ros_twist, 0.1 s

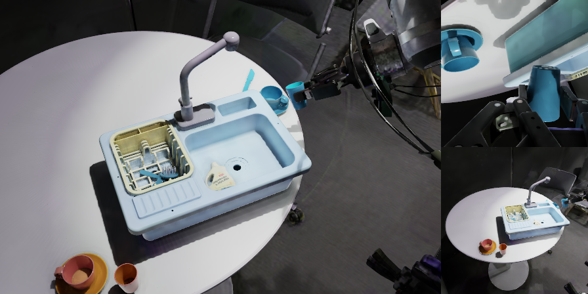R 594 -233 141, 66 54 -52, -41 84 35, 38. Camera 262 414 772, 43 -49 -76, -75 -66 0

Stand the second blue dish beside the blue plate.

twist: {linear: {x: 0.001, y: -0.013, z: -0.043}, angular: {x: -0.29, y: -0.60, z: 0.43}}
gripper: {position: 0.000}
